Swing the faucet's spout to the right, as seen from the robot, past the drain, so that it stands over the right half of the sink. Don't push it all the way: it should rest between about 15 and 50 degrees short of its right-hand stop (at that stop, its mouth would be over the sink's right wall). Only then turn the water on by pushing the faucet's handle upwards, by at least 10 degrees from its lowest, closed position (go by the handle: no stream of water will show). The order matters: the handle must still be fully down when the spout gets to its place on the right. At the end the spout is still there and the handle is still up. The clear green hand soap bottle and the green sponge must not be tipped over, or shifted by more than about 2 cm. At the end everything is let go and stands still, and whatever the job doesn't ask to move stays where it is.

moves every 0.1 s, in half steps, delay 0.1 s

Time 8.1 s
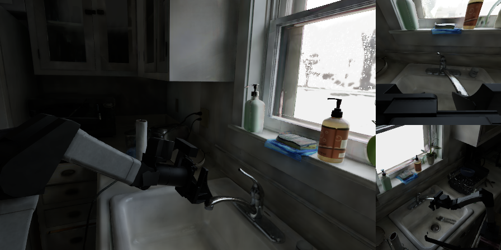C513 R516589406583530548550501413074

R520516442494486501500
R525516445494484501500
R525516445494484501500
R545512455494486501500
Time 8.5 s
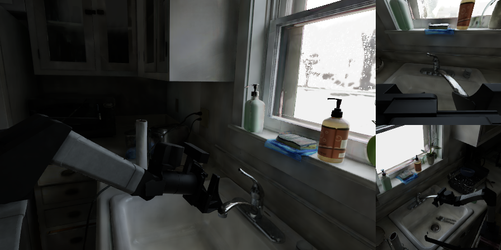C513 R522589396581530550552501414074

R556506474494486499500
R537502524497496496500
R518498568501508492500
R499512577499512494500
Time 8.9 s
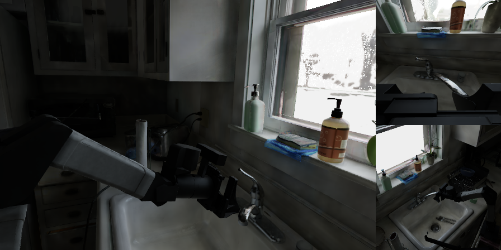C513 R531586392582527550552501415074

R488524579499526494500
R495522566501542492500
R513514563502552489500
R519508564504554487500
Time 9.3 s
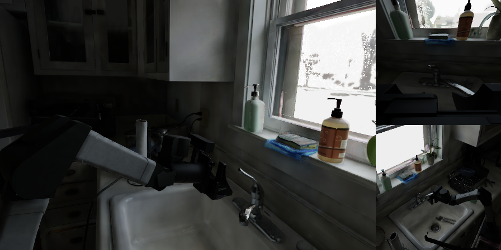C513 R529583407587521544545500411074

R522510545502546489500
R533520537499544494500
R543530537497542496500
R543538539493538497500
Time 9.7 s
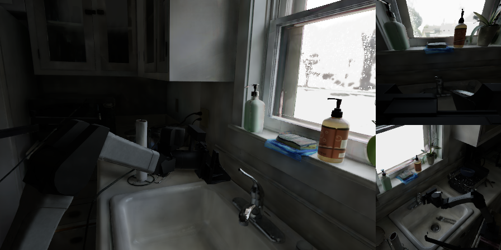C513 R533577419596510528528502404074

R547560524489526504500
R548576510483518509500
R551580499480510512500
R548578496480508512500
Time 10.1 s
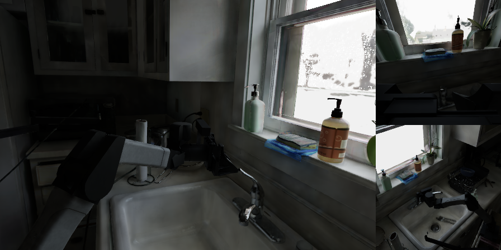C513 R540574427598505518517506402074

R547578488480506512500
R541576491482504511500
R532578496482502511500
R518578501480500514500
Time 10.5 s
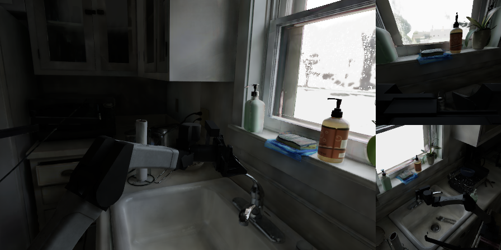C513 R547575425599505513513506401074

R515578503480498514500
R515578503480498514500
R519576505482498511500
R523580504482498511500
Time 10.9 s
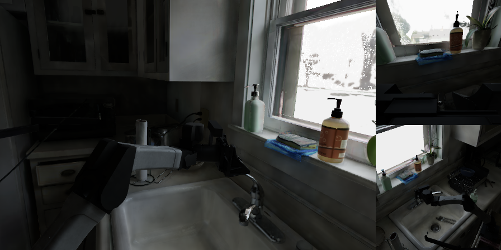C513 R549575426599505513512506401074

R521582502482496511500
R515582503480496514500
R509578503480496514500
R505574505482496511500
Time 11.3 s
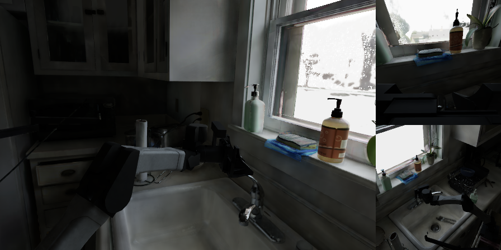C513 R552575426599505512512506401074

R501574504482496511500
R501574504482496511500
R501574504482496511500
R501570504484496511500
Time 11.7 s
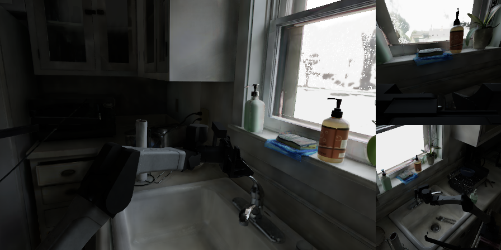C513 R552577426599506512512505401074

R500554502487496508500
R500528498493498505500
R502504498
R501494496
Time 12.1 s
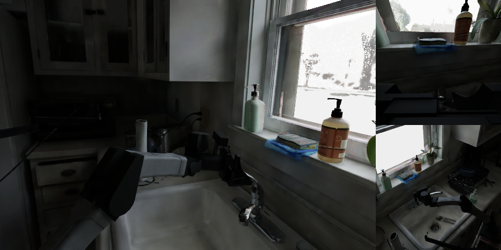C513 R552585427598512514514498401074

R501494496
R500494498
R500494498
R498494500
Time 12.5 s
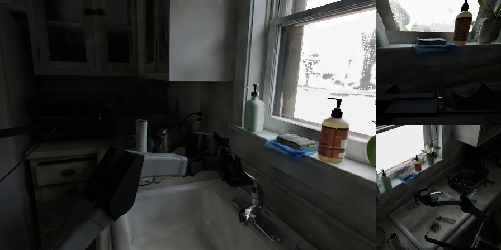C513 R553586426598512513514498401074

R498494500
R498494500
R498494498
R498494500
R500494500
R500488500
R500488500
R500488500
R500490500
R500490500
R501490496502500498484
R500490490502500498484
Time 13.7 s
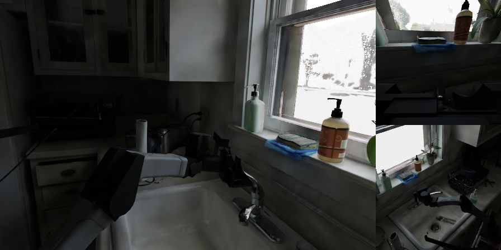C513 R552586426598512513514498401069

R501490492502500498460
R503480491504500497460
R505464495507500495460
R504462497507500495476
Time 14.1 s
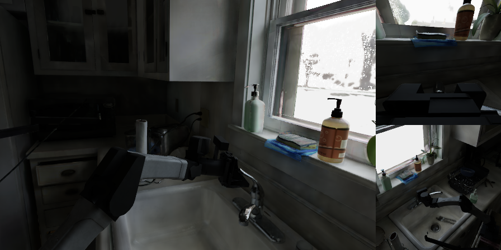C513 R552590425598514513514495401015

R506458497509500494500
R508456497509500492500
R506458499509500492500
R506458499509500492500
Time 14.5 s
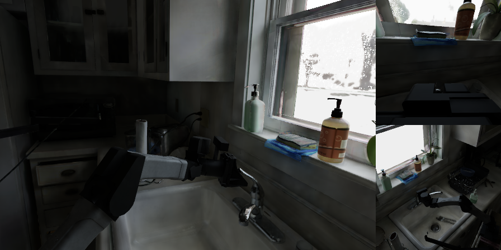C513 R552591425598515513514495401000

R528444485512504488500
R552430471515508481500
R552428471515508481500
R561424479516506477500
R573418485517506471500
R578416492519504468500
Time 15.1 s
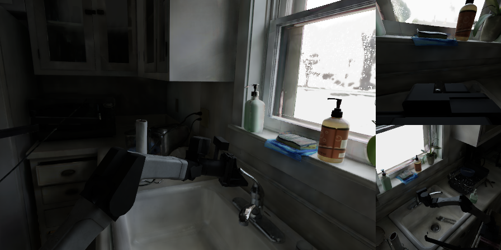C513 R552590425598515513515491401000

R579416500522504466500
R562432505519502470500
R530490523507498481500
R530490523515496481540
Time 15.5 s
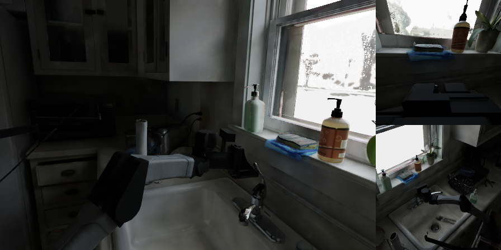C513 R560581423599506511511491401000

R530488523519492482540
R529488527522488484535
R500500500500500500514
R500500500500500500500
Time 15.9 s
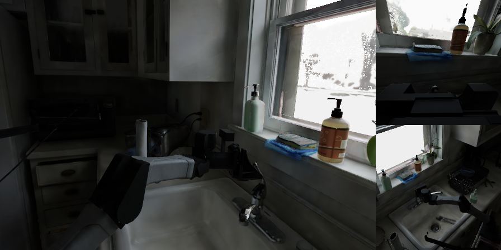C513 R561579423600502510510491401044

R491528497491502508500
R492534499491502508500
R490536502491502508500
R492536499491502508500
R492534499491504508500
R492536499491504508500
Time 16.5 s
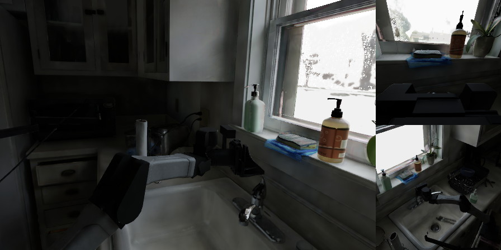C513 R561576423599500511511493401042

R492534499491502508500
R495532497491504508500
R497532496491504508500
R497524496493504505500
R499520496494504503500
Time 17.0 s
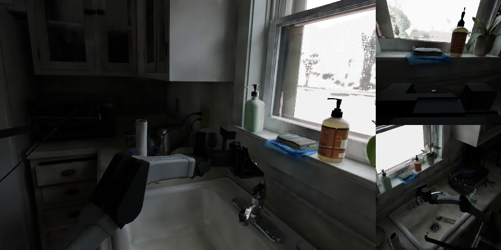C513 R561578422599502510511491401042

R502514498
R502512498
R502512498
R504510497
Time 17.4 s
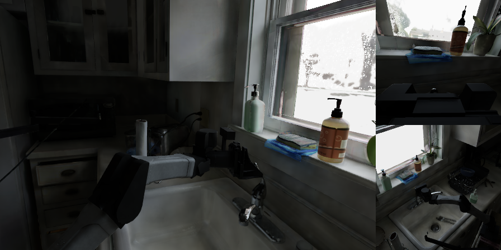C513 R561579422599503510510490401042

R504510497
R480508500508500501533
R454506502519498503533
R428494507519494503521
R415446523524488496500
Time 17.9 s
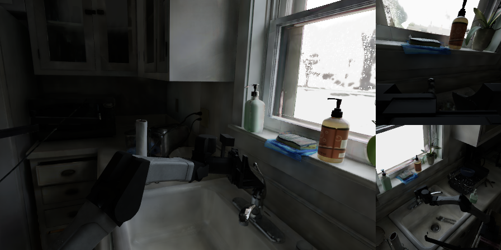C513 R558588419599509506507485401075

R419394535532486486500
R447372534537488481500
R447356522537492489500
R439360509531496501500
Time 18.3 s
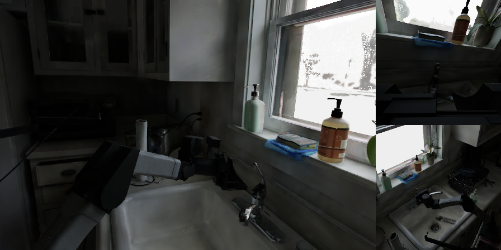C513 R546586421599511509511485402075

R448392503523496504500
R461418507519494503500
R476444514516492501500
R486460513514492500500
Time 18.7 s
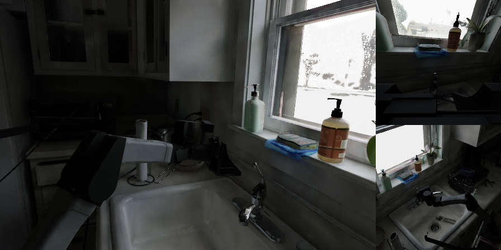C513 R541576420599512508509490401075

R490460514516492497500
R491454516518492497500
R491454516517492495500
R492456514513492496500
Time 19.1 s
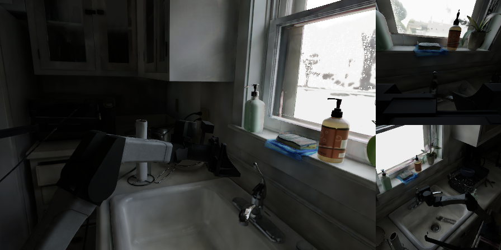C513 R541576420599513508509491401075

R492464514511492496500
R496478513508494497500
R498496511
R501506508
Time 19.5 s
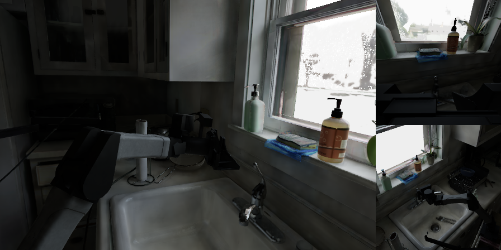C513 R540570421599511510511496401075

R503508506
R503508504
R502510502
R502510502
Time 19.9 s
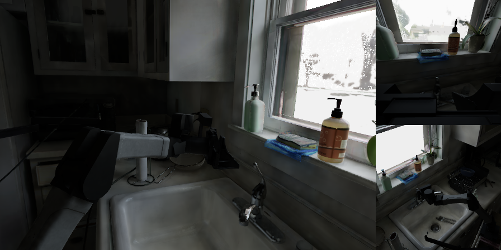C513 R539569422599510512512498401075

R502512500
R502514500
R502514500
R502514500
R502514500
R502514500
R502514500
R502512500
R502512500
R502512500
R502512500
R502512500
R502510500
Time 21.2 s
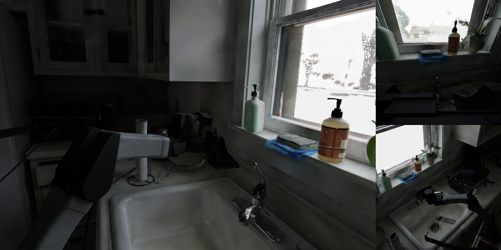C513 R540569422599510512512498401075

R500506500
hold
hold
hold
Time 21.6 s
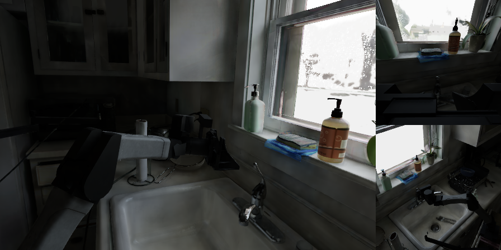C513 R540570422599511512512497401075

hold
hold
hold
hold
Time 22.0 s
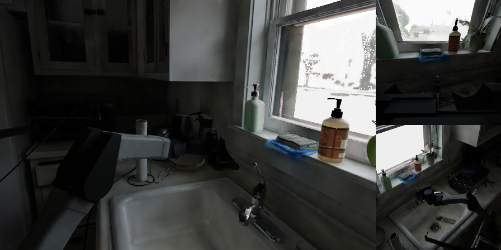C513 R540570422599511512512497401075

done
